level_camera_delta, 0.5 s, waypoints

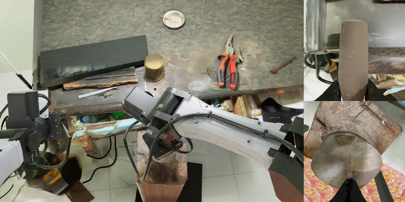R 27 783 221, 1 100 -1, 87 0 49, 3. L -295 802 299, -6 86 50, 99 1 11, 26. Camera 836, -1 91 41, 100 1 0

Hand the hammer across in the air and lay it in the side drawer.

R499484501502500502497 L501474514510499499474
